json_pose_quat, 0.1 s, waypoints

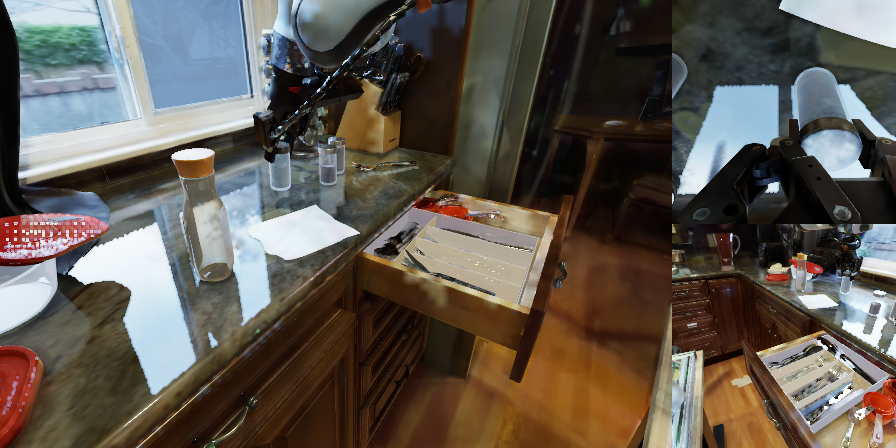R 760 195 114, 32 5 -94, -13 99 0, 44. Camera 209 605 321, 61 -63 -47, -72 -69 0
{"arm": {"position": [0.760, 0.195, 0.114], "rotation": [0.165, -0.062, 0.984, 0.012], "gripper": 0.044}}

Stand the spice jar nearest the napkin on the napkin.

{"arm": {"position": [0.684, 0.246, 0.118], "rotation": [0.175, -0.063, 0.982, 0.010], "gripper": 0.003}}
